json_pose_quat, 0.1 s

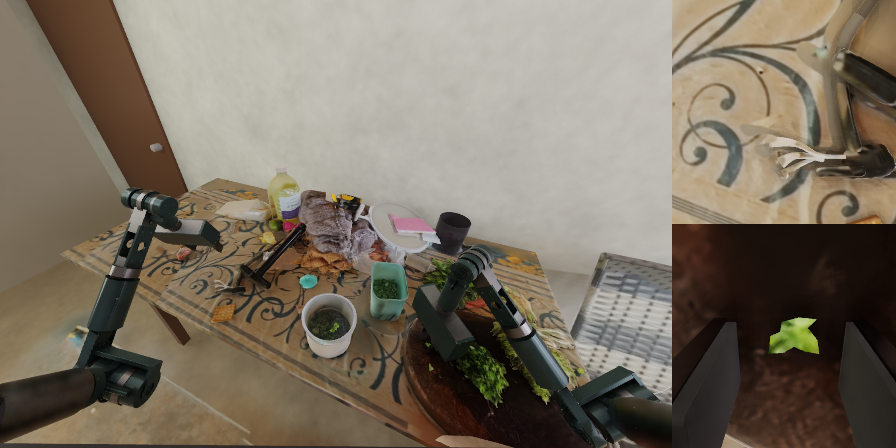R 416 -259 57, 1 0 -100, -97 -24 -1, 33. L 652 407 179, 47 -3 -88, -7 -100 0, 80. Base. Camera 100 -2 673, 81 -1 -58, 0 -100 2
{"right": {"position": [0.416, -0.259, 0.057], "rotation": [0.002, -0.789, 0.615, -0.005], "gripper": 0.033}, "left": {"position": [0.652, 0.407, 0.179], "rotation": [0.009, 0.970, -0.034, 0.241], "gripper": 0.080}, "base": [0.000, 0.000, 0.000]}

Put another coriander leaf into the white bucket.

{"right": {"position": [0.416, -0.259, 0.055], "rotation": [0.001, -0.788, 0.615, -0.004]}, "left": {"rotation": [0.008, 0.970, -0.035, 0.241]}}
